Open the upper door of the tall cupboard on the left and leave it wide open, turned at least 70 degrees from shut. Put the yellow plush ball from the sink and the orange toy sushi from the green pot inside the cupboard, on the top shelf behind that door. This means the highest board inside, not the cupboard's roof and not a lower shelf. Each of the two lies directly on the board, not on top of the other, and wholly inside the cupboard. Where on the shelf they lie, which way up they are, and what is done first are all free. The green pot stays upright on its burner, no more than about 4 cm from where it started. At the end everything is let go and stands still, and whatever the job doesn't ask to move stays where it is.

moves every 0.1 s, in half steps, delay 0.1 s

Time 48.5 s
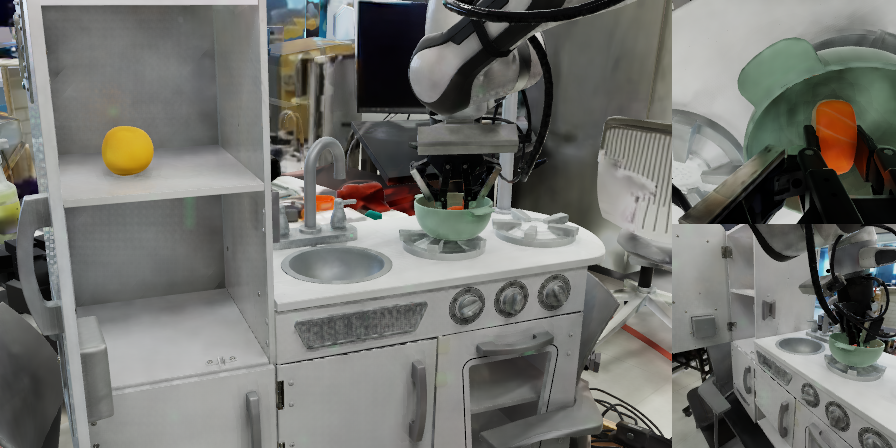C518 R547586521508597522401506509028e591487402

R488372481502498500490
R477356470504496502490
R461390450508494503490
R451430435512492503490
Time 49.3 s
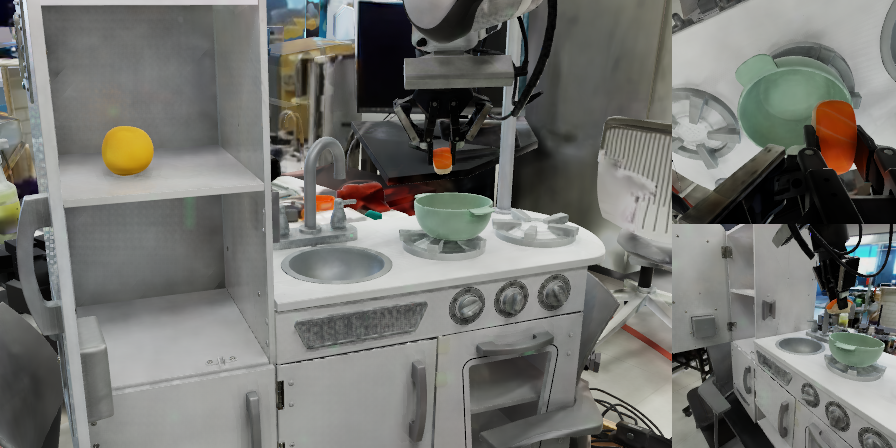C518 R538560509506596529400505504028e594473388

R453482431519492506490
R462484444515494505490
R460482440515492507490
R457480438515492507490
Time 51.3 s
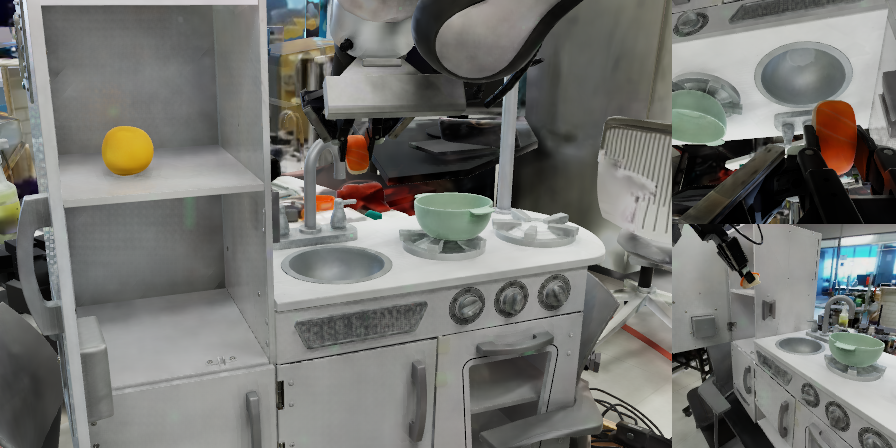C518 R504548463492580559401501485028e602460360

R419484458515490508490
R432488469511492507490
R425490472511492507490
R417490478513492507490
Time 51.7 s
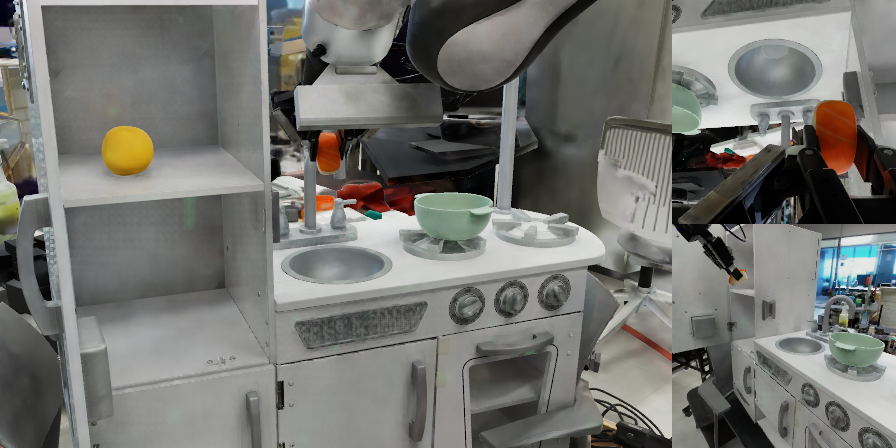C518 R496546456488576564402501480028e601460358

R403490478515490507490
R414494487511492505490
R407498492511494505490
R399498496513494505490
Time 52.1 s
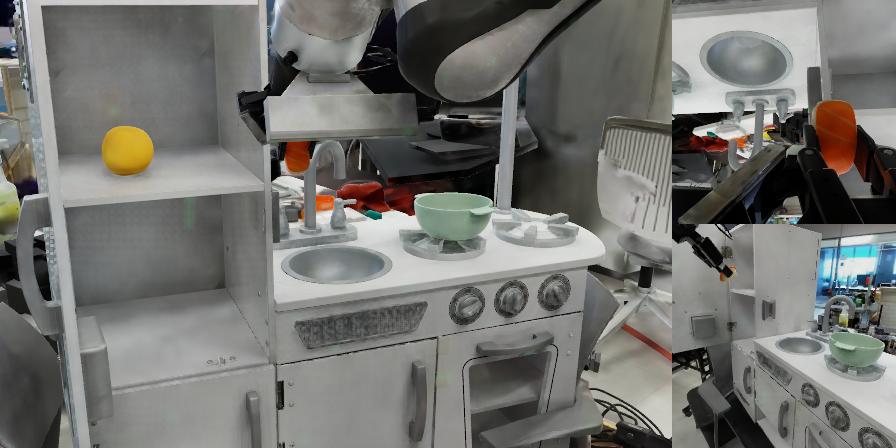C518 R487545450483571568403500475028e599460358

R387498496515494505490
R405502500510496503490
R404506522508496503490
R400506543506496503490
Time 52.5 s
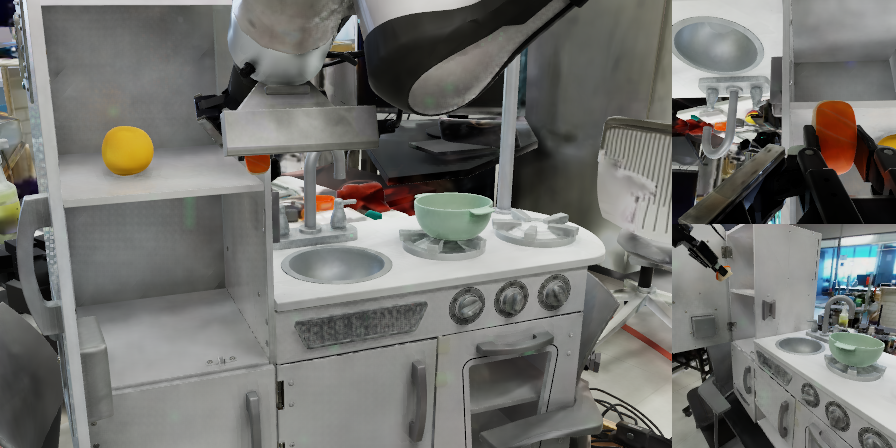C518 R475544446479566572404501471028e593463360

R391506558506496503490
R397512577504498504490
R409516592
R421518607
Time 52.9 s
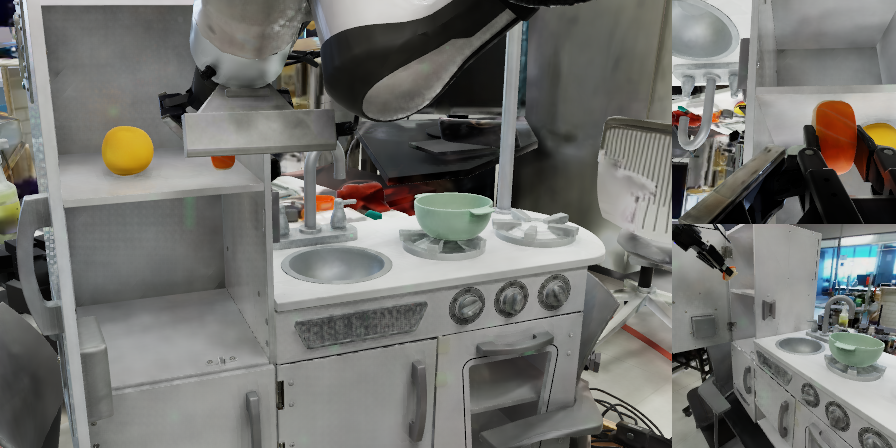C518 R465544453477564574404499470028e586467365

R437516591
R443518586
R446518578
R447518574
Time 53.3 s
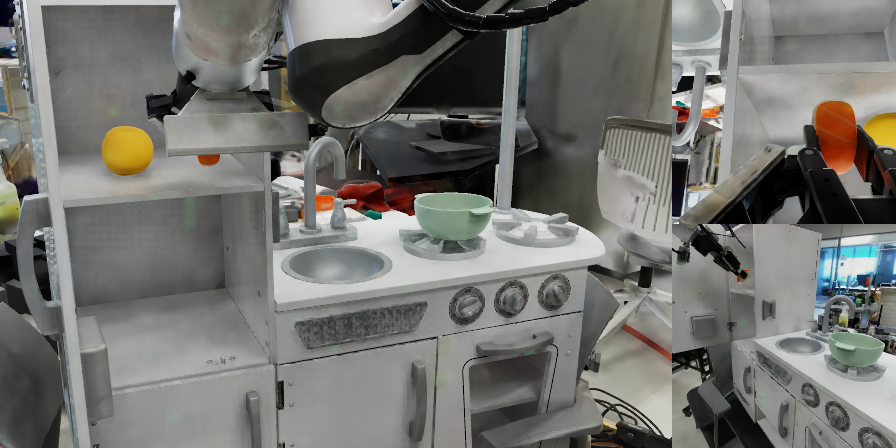C518 R460545465478563575404500472028e579472371

R451518569
R454520561
R458518545
R462520536
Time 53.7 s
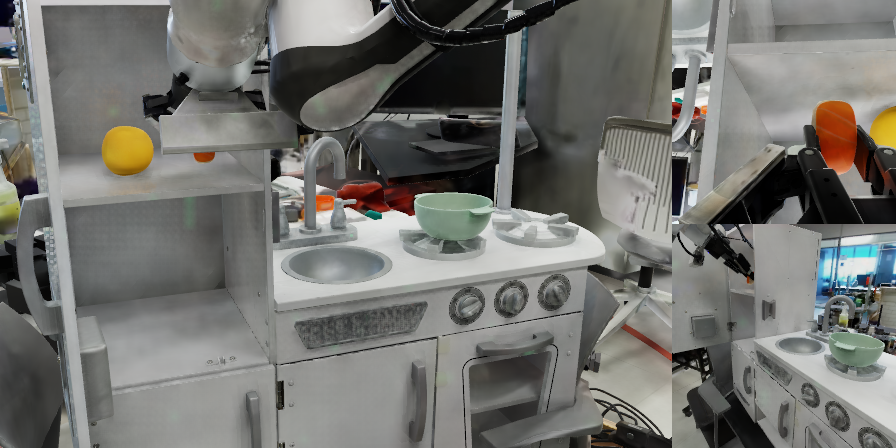C518 R458546471479562575404501472028e576476374

R463522530498494500490
R465524528498494500490
R467526530498494500490
R467526530498494500490
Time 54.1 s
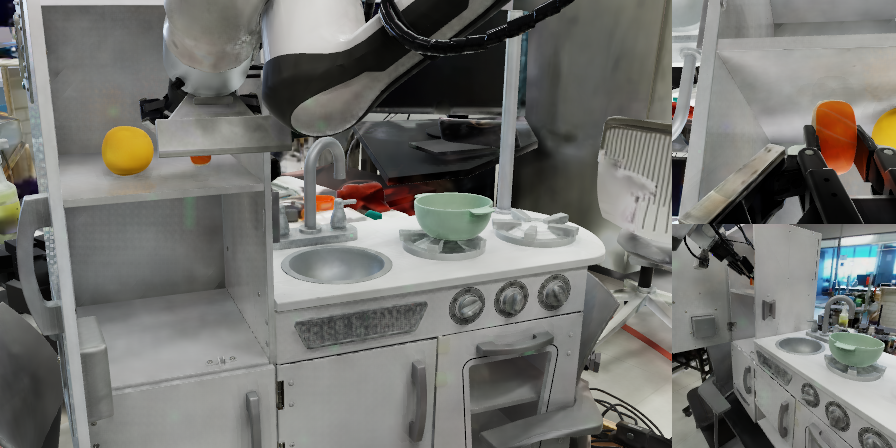C518 R457547474479562575404501472028e574478376

R467526532498494500490
R469522527498494500490
R470518523498494500490
R472514519498494502490
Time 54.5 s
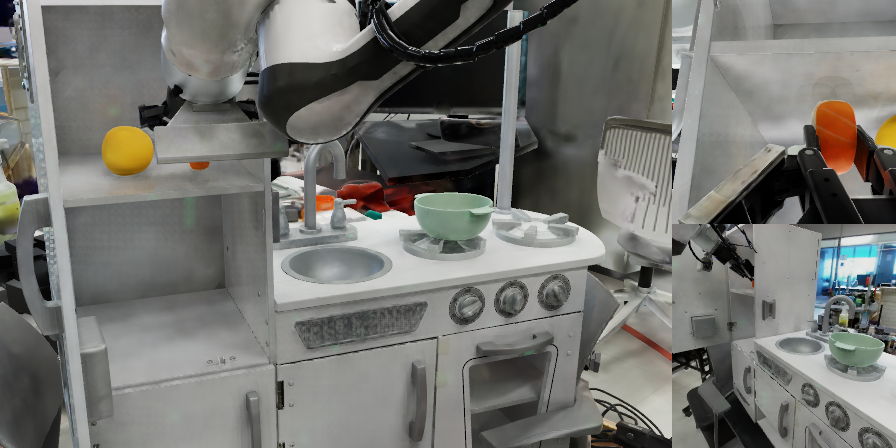C518 R456549476479563575404501472028e573480378

R474512517498494502490
R475512515498494500490
R477512514
R479512514
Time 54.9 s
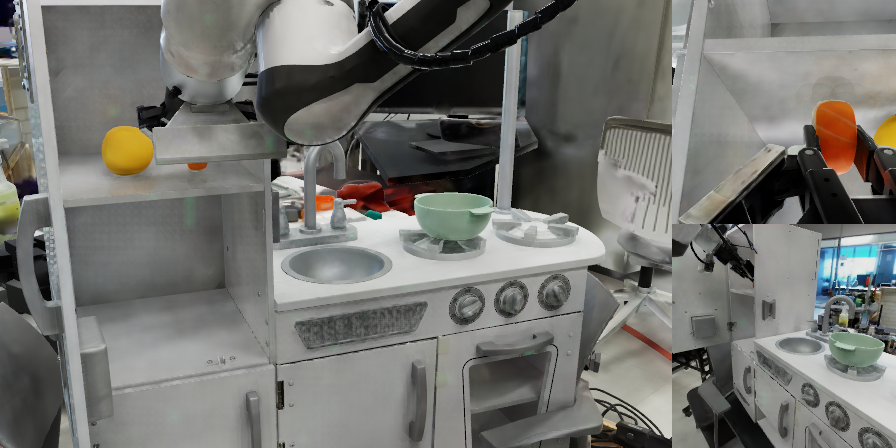C518 R455550477478563575404501471028e572481378

R485508510
R488504505
R494500501
hold
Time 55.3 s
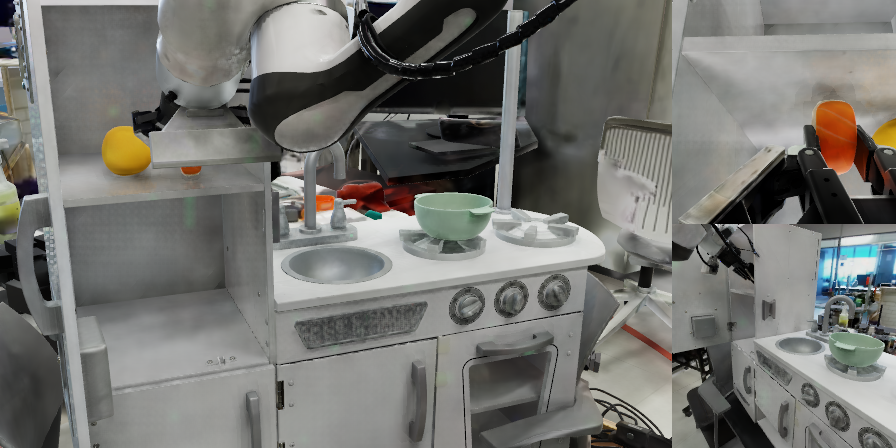C518 R452551478477563574405501469028e571483380

R502496496
R504498496
R504500496
R506500495
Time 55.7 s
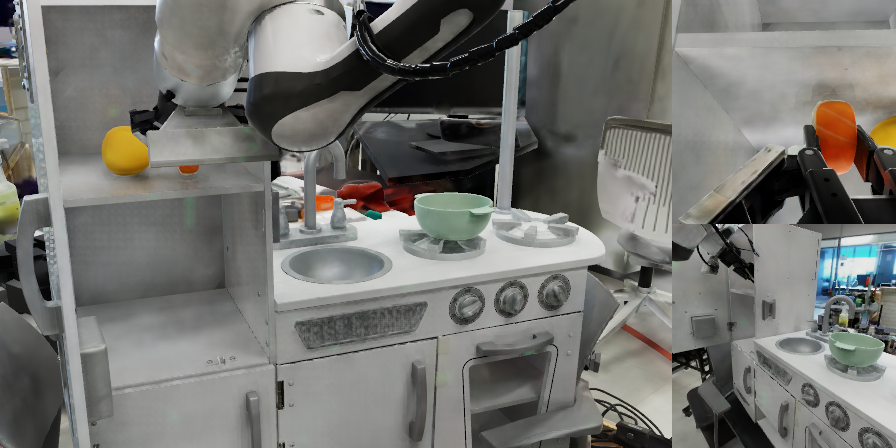C518 R452551478476563574405501469028e570483380

R506500497
R506500497
R506500497
R506500497500502500520
R506500497500502500520
R506500497500502500520
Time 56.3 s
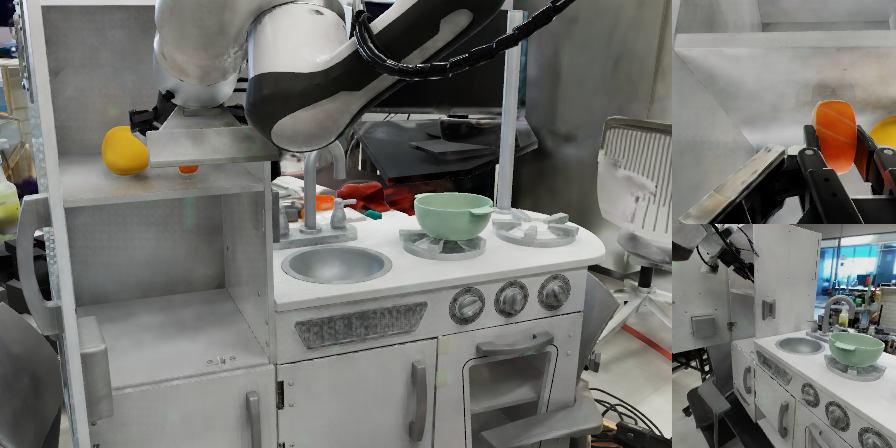C518 R452551478476563574405501469031e570483380

R506500497498502500513
R506500497
R506500497
R506500497
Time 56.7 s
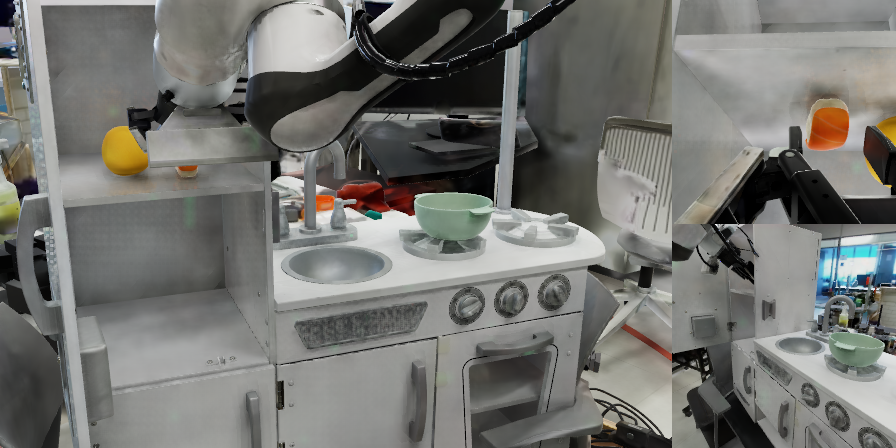C518 R452551478476563574405500469048e570483380

R506498497
R506498497
R504498498
hold
hold
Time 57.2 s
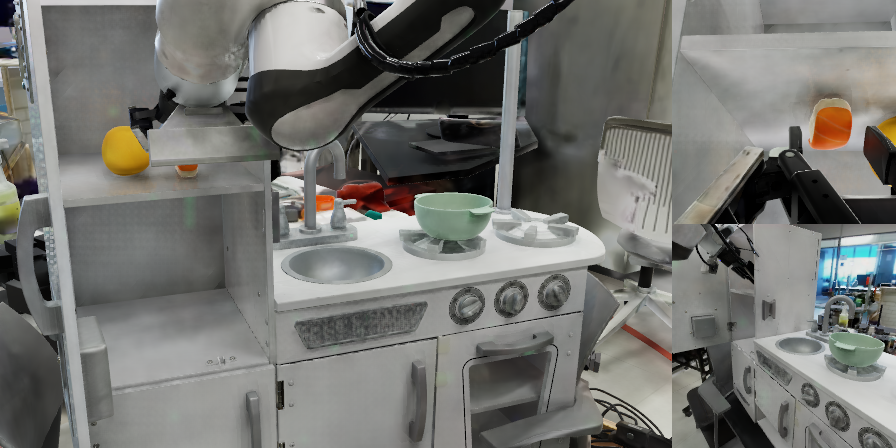C518 R453551478477563574405501470048e571483379

R512470465
R523440427
R533412396
R544396379
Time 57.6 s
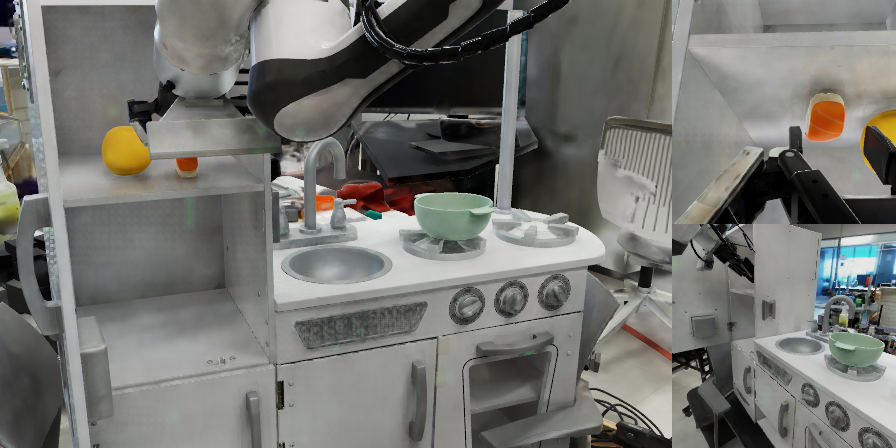C518 R453545472477564574405500469048e574478375

R551394372
R555398374
R545434413
R531468452
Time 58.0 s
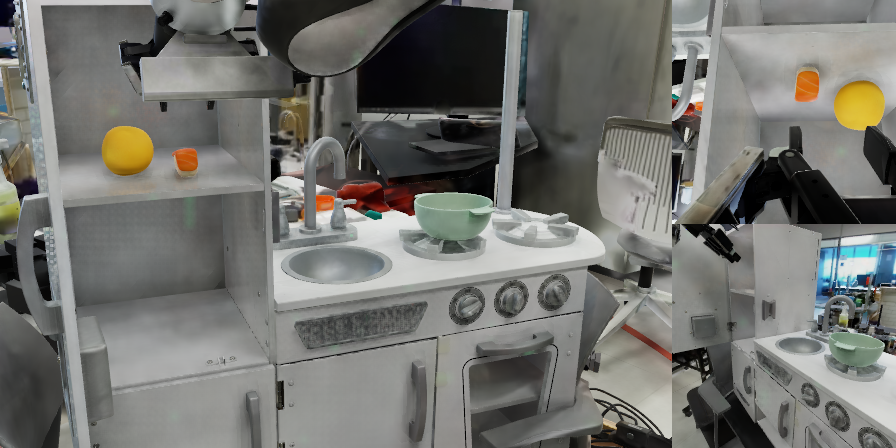C518 R458530455477563574405500470048e583469366

R519494486
R506508503
R497508508
R495502509
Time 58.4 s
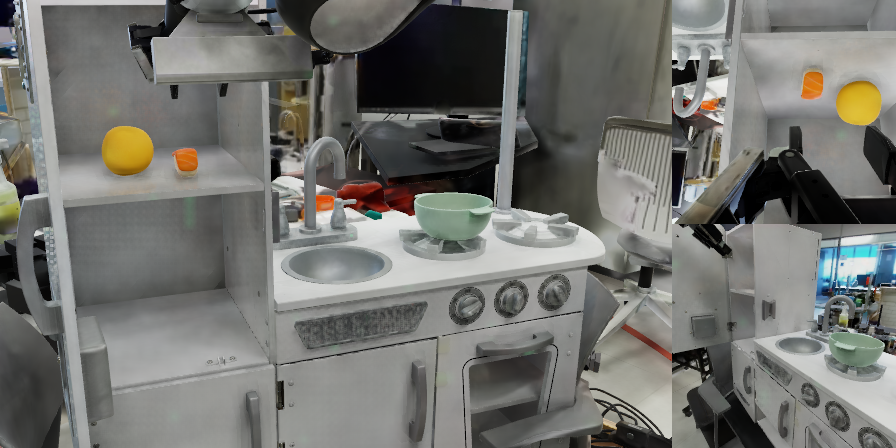C518 R462528450478564574405501470048e587465362

R491498509
R491498507
R488498505
R488498503
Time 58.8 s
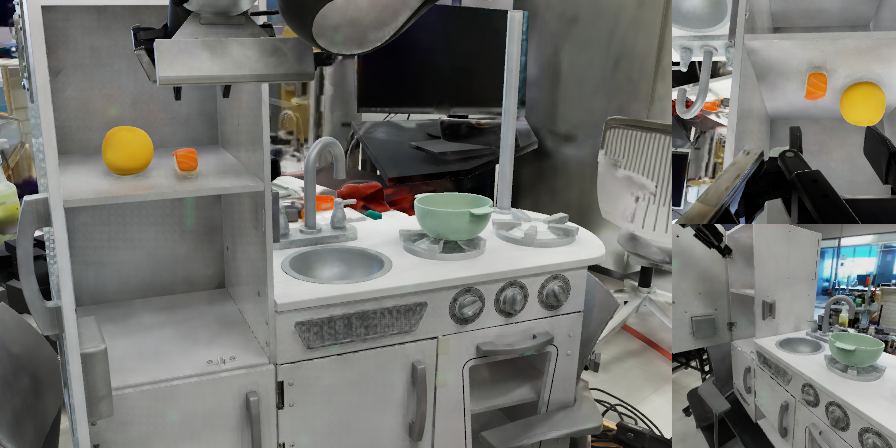C518 R463528451478564574404501471048e587465362

R488498503
R490498503
R490500503
R492500503
R494502503
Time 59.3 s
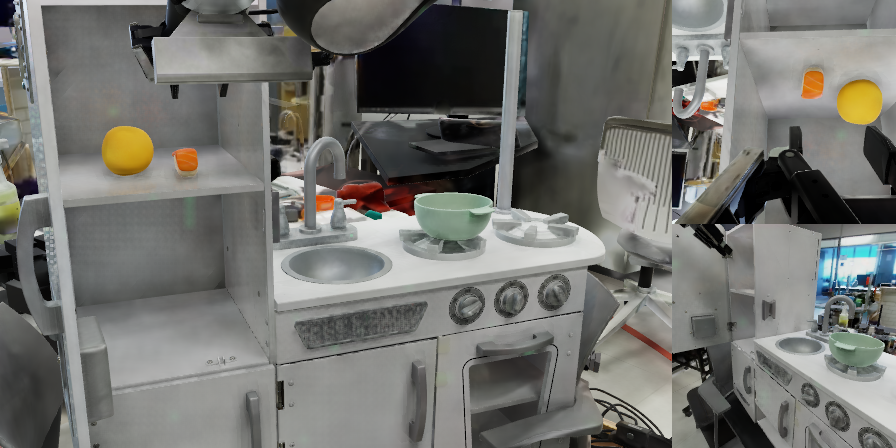C518 R462528451477564574405500470048e587466362

hold
hold
hold
hold
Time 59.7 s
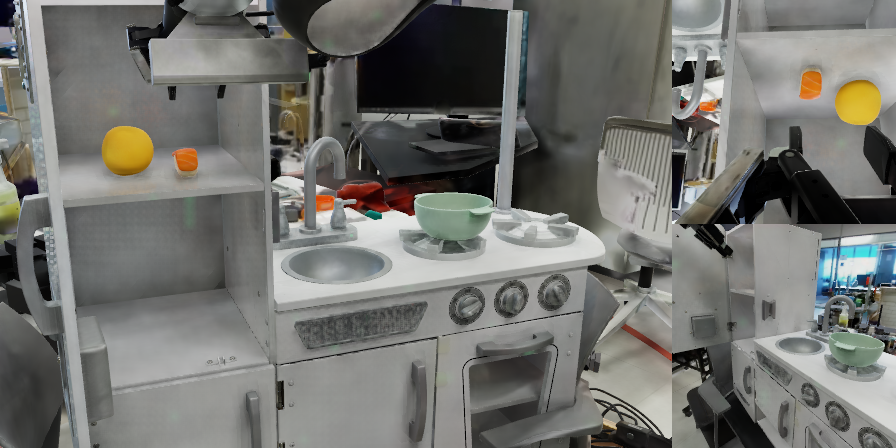C518 R461528451477564574405500470048e587466363

hold
hold
hold
hold
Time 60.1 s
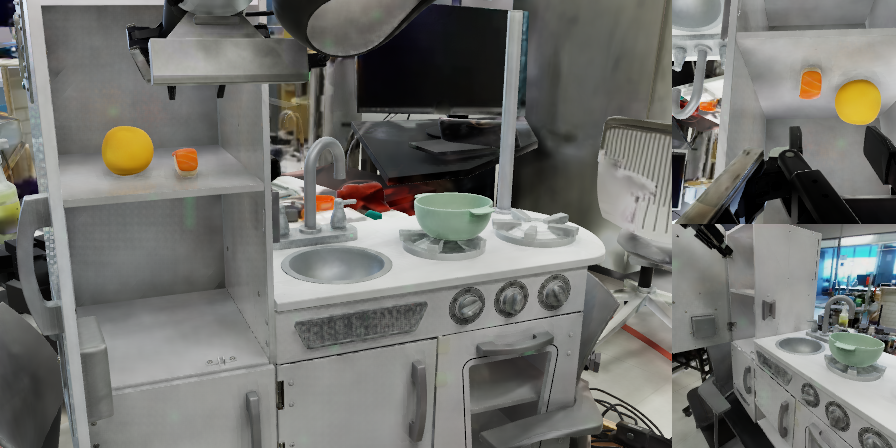C518 R461528451477564574405500470048e587466363

hold
hold
hold
hold
